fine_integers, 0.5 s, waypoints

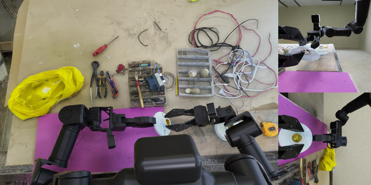R 295 -86 139, 0 95 -32, 100 0 0, 40. L 295 -16 151, -1 -98 -18, 0 18 -98, 34. Camera -2 58 1188, 39 -2 -92, -8 -100 -1
29507,-8587,13934,-14412,-14441,-10431,3951,29462,-1641,15140,-84,-24069,20156,3361

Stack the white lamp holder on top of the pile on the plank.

29051,-14569,13934,-15630,-14778,-9857,0,29419,4380,16140,-11,-24161,20083,4981
